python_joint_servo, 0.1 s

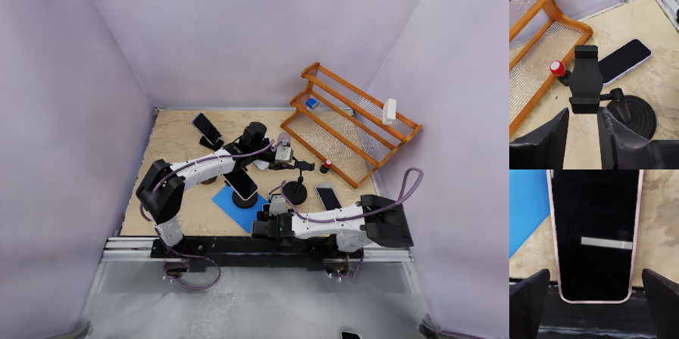R joints 84 86 44 -42 30 78, 78 -71 33, 50 3 -86, 8 -100 0, 89. L joints -45 104 75 6 49 36, 271 -135 216, -13 -96 -26, -93 20 -30, 26. Camera -108 12 855, 48 0 -88, 0 -100 1
right.servo_j([1.474, 1.503, 0.761, -0.727, 0.532, 1.362])
right.gripper.move(0.089)
left.servo_j([-0.792, 1.812, 1.311, 0.111, 0.864, 0.623])
left.gripper.move(0.026)

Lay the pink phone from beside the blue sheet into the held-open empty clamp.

right.servo_j([1.477, 1.530, 0.749, -0.695, 0.531, 1.364])
left.gripper.move(0.000)
